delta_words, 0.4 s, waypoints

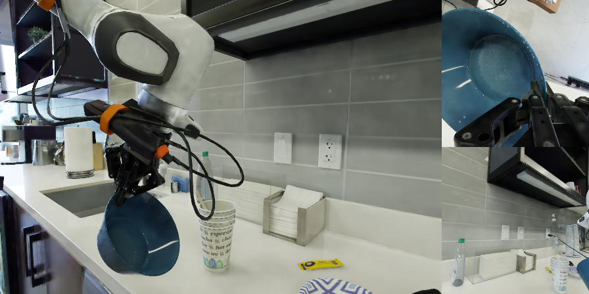R -195 143 476, -45 88 14, -84 -48 27, 4. Camera 341, 0 9 100, 100 -1 0

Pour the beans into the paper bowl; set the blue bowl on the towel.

R left 39 down 17 away 51 tipaway 2 ccw 7 tipright 9 close 4
